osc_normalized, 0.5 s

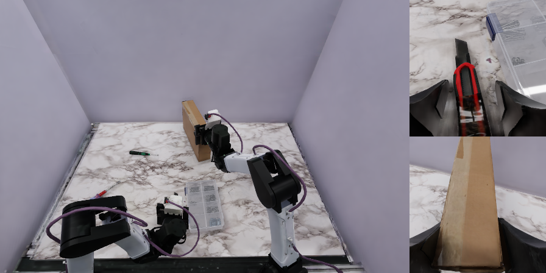R 549 -62 166, 93 36 -10, 36 -93 -2, 59. L 243 46 18, 95 -13 -29, -14 -99 0, 60. Camera -126 -44 816, 70 -3 -71, -2 -100 2

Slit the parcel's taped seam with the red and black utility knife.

[0.000, 0.000, 0.000, 0.000, 0.000, 0.000, 0.55, 0.004, 0.002, 0.008, -0.004, -0.012, 0.003, 0.83]
